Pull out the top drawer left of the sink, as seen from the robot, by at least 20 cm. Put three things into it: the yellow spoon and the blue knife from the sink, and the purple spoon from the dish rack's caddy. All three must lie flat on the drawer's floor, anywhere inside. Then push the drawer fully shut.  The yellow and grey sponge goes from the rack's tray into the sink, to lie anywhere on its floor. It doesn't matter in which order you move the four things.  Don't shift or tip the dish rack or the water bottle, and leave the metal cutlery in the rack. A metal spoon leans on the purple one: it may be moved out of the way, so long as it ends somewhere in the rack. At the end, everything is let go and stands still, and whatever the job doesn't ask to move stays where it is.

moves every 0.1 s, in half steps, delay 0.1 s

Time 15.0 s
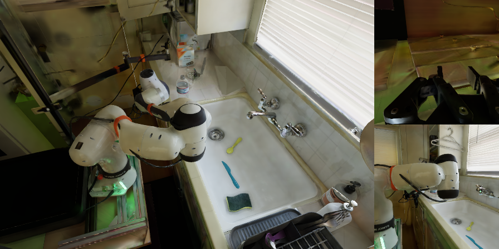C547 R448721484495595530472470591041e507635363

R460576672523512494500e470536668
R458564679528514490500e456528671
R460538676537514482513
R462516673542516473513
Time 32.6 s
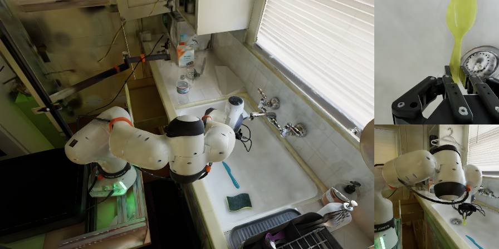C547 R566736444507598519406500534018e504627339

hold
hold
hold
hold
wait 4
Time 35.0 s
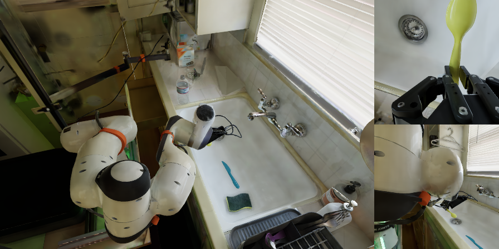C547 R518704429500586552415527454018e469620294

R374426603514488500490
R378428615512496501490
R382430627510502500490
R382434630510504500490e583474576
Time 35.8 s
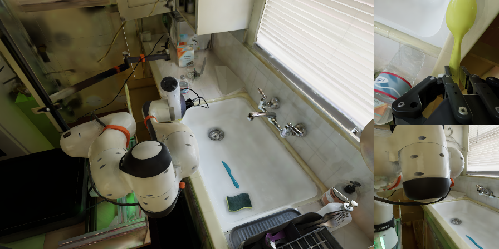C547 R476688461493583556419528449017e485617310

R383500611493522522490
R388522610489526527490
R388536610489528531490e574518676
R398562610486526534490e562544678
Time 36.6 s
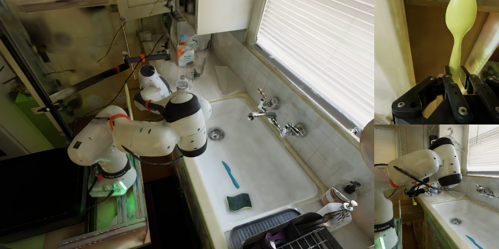C547 R440703488481587545407500463017e505620358

R419634605480508523490
R415640597473506511490
R411642592468506500490e448568690
R419630576469504496490e437544675
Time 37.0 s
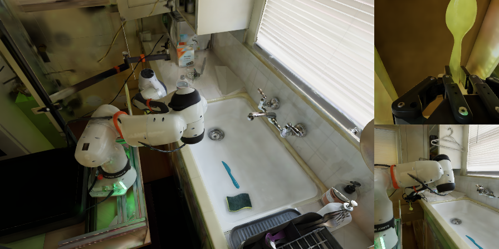C547 R428723499477591535407490465017e504631382

R431616562471504492490
R461594536479504495490
R485580514486506500490
R502570494492506504490e485512526
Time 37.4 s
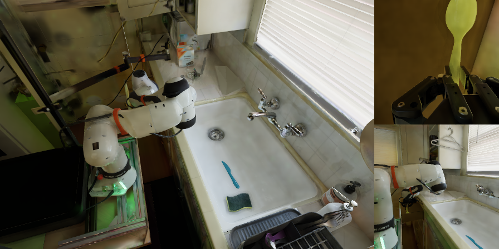C547 R418740507483596523406492466017e496636403

R509564480494506508490e494510508
R502542487498506511490
R495522497499504509490
R491504506502504508514
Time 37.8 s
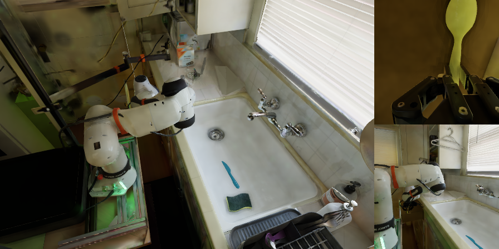C547 R420749503484597519406491467017e495638405

R489498509503502507512
R489498509503502507512
R489498509503502507505
R491500506501502506500
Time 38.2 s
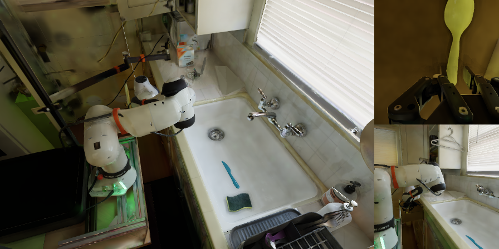C547 R420749504483596520406490467030e495638405

R495502504
hold
hold
hold
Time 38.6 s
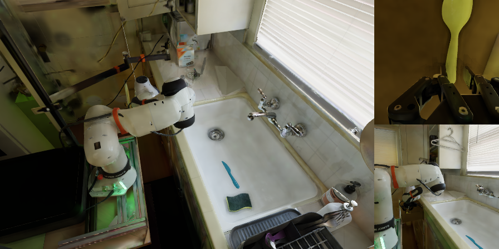C547 R419749505481596521406488468030e495638406

hold
hold
R502500497
hold
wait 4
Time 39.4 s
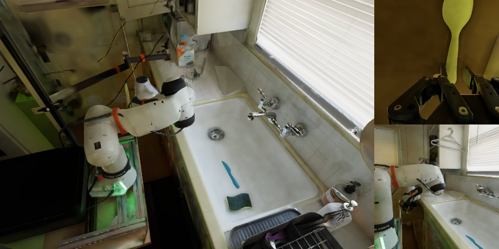C547 R419749505481596520406488468030e494638406

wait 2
R500474500
R498448503
R518410484502504504500
R541384461504508508500
R575370425508512510500
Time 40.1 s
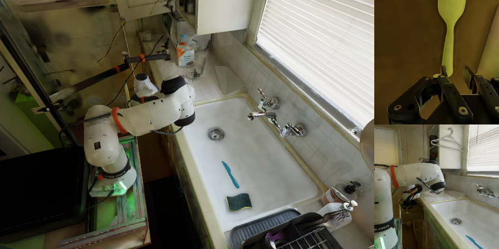C547 R418743506479595521406486469030e496634403

R596364398508514513500
R602362386508514513500
R601358385509512511500
R598356392508508506500
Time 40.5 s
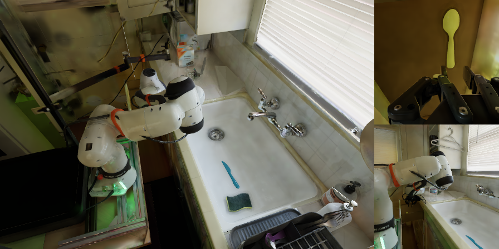C547 R432724495475593526405481477030e503623383

R595354403507504500500
R605368410506504495500
R619384411505502489500e466454322
R639416413505504486500e462476329
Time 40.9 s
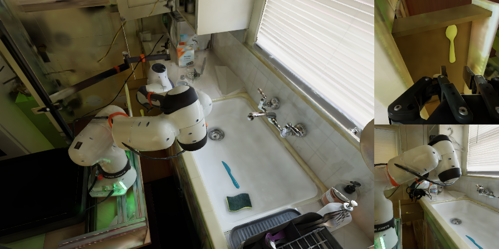C547 R446705481473591531404478483030e503613356

R654436413505506486500
R666454417503508488500
R675462418503508488500
R673470417503506488500
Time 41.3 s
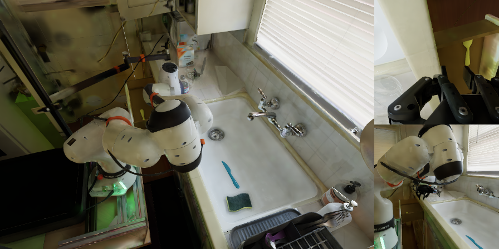C547 R467698468480592532402482489030e497609334

R670474415505504486500
R663484410506500487500
R659490405505498489500e448554395
R653502396504494491500e448566399
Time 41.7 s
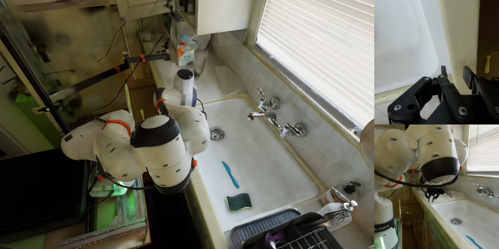C547 R490699455486594532401488493030e490609319

R645512391506490492500
R637526385506486495507
R631534379508484496507
R628538377509482494508
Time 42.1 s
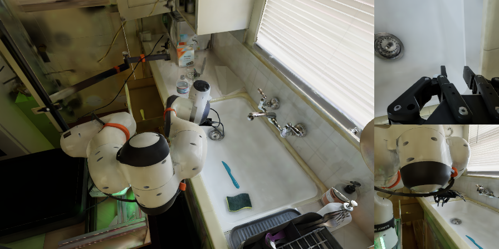C547 R510704437489595530401492491034e482612308

R626540375507482493500
R625542374507482493505
R626544375507482493500e463584448
R628546377507482493505e471584458
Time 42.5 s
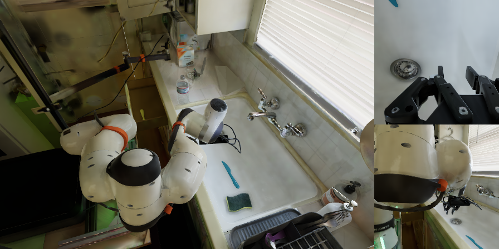C547 R527713417490595529401494485040e475617300

R629548378507482493500
R635552384507480493500
R640554387506478495500
R636554399507478497500
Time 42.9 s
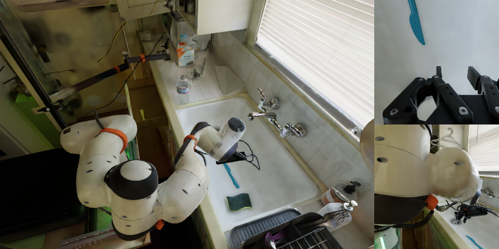C547 R545721397491596528403498478044e473623296

R633554412508476498500
R609546436507480500500
R586540455508482503500e539550524
R552528477508488503500e528536519
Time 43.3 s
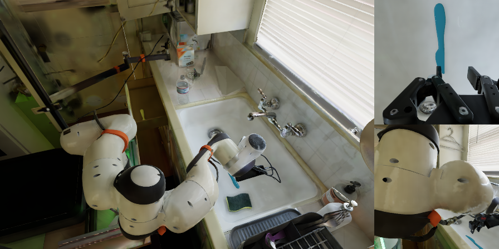C547 R563728383492596527405501469044e476629297

R530518489507490505500
R513510495505492503500
R506506495505494503500
R502506494505494503500
